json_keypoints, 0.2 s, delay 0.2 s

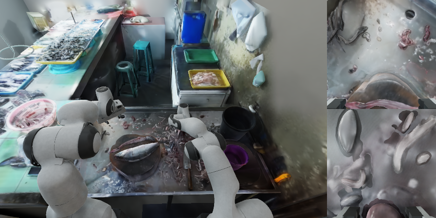R 732 -149 14, -1 -2 -100, -28 -96 2, 46. L 571 370 287, -1 0 -100, 63 -78 -1, 75. Camera -86 -12 1129, 68 2 -73, 4 -100 1
{"right": {"points": [733.5, -147.1, 133.6, 740.9, -117.4, 13.0, 722.7, -180.6, 14.2]}, "left": {"points": [572.1, 369.3, 406.9, 601.4, 332.9, 286.5, 541.4, 406.8, 287.2]}}

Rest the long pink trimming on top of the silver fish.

{"right": {"points": [732.9, -147.5, 131.6, 741.1, -116.0, 11.4, 723.1, -179.6, 11.7]}, "left": {"points": [572.0, 369.3, 406.9, 601.7, 332.5, 286.5, 541.1, 407.1, 287.2]}}
